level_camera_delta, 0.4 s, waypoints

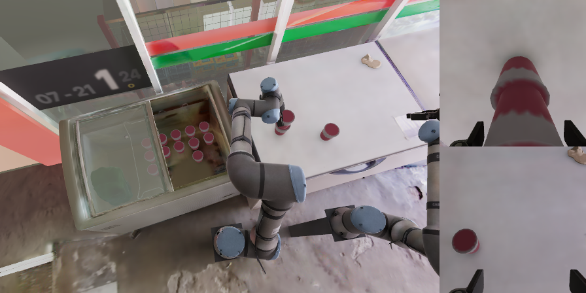R 838 868 507, -11 86 49, 98 2 19, 87. L 340 1121 627, 41 91 -3, 9 -1 100, 84. Camera 1839, 0 92 38, 100 0 0

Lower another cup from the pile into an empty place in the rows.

R500500500500500500501 L500501499500500500455
